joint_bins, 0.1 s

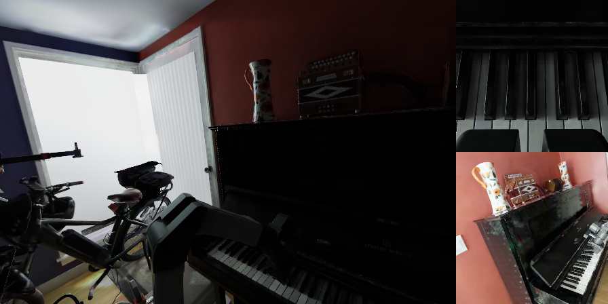R joints -16 97 62 -23 -11 -15, 373 -84 49, 56 3 -83, 5 -100 -1, 0. Camera -95 -342 588, 71 68 -18, 67 -73 -10

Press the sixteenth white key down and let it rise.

128 133 127 134 128 128 0
